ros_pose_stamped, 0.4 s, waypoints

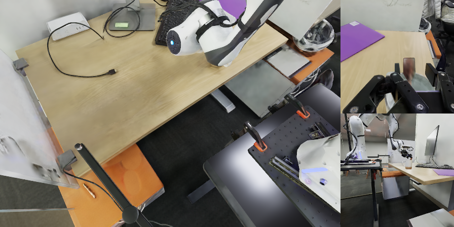R 545 -118 141, 10 -91 -41, -99 -11 0, 48. Camera 163 445 676, 37 -26 -89, -56 -83 1
pose: {position: {x: 0.5454, y: -0.1176, z: 0.1412}, orientation: {x: 0.625, y: -0.559, z: 0.405, w: 0.365}}
gripper: {position: 0.0481}

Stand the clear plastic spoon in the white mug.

pose: {position: {x: 0.5410, y: -0.0777, z: 0.1688}, orientation: {x: 0.625, y: -0.559, z: 0.405, w: 0.365}}
gripper: {position: 0.0480}
